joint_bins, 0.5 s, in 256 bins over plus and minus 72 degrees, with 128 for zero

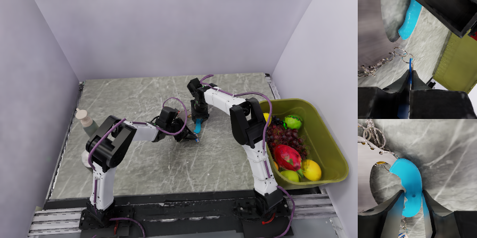R joints 25 133 107 -48 4 26, 433 -98 23, 26 4 -96, -1 -100 -5, 28. L joints -36 119 64 12 27 -68, 328 -66 45, 26 -75 -60, 22 -56 80, 4. Camera -141 19 881, 57 -2 -82, -6 -100 -2

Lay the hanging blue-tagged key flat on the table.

128 127 127 129 128 128 126 128 128 128 128 127 127 0
